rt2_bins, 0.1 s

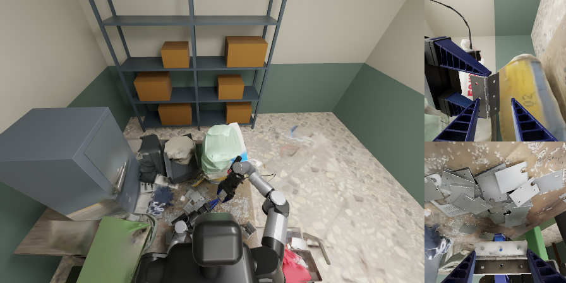R 399 -87 216, -26 43 -87, -85 -53 -1, 57. L 388 -69 203, 53 -85 0, 0 0 -100, 38. Camera -60 0 1253, 69 -4 -72, -5 -100 1

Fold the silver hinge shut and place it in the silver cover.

0 127 130 127 128 128 128 121 128 128 128 128 128 128 158
